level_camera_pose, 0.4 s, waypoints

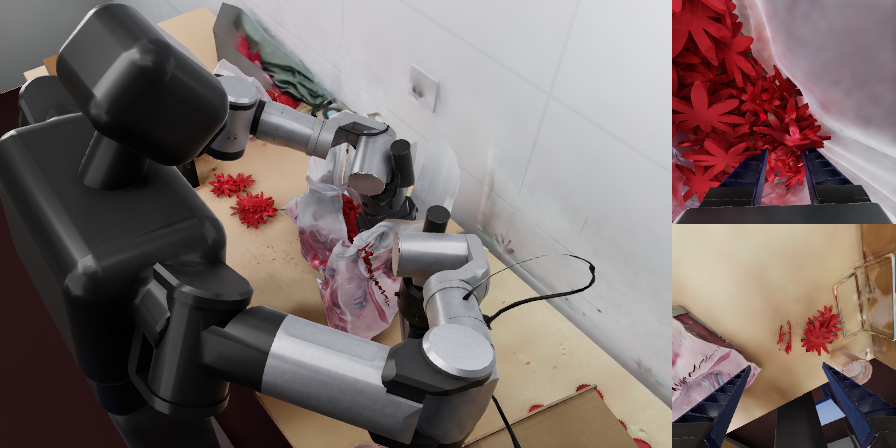R 127 1008 568, 0 100 0, 3 0 -100, 103. L 121 1054 870, 18 97 16, 91 -23 34, 44. Camera 1141, 0 75 66, 100 0 0
R532752392500600500503500400103 L530764467518597516591477534044

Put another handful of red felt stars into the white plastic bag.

R533753390500600500503500400103 L530766468518597516591478535000
